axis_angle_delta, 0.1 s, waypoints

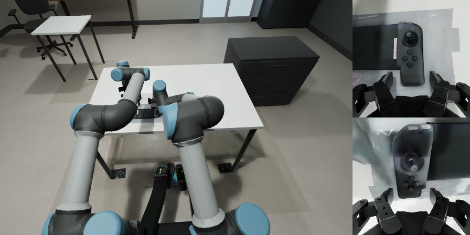R 781 101 29, 41 12 -91, 0 99 13, 62. L 791 274 29, -38 -12 -92, 0 99 -13, 62. Camera -115 9 894, 66 -3 -75, -5 -100 -1

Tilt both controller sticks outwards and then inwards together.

right position: -0.4 0.0 3.6; rotation: -0.37 -0.92 0.15 0.5; gripper: 6.2
left position: -0.5 0.1 3.6; rotation: 0.42 -0.57 0.71 0.3; gripper: 6.2
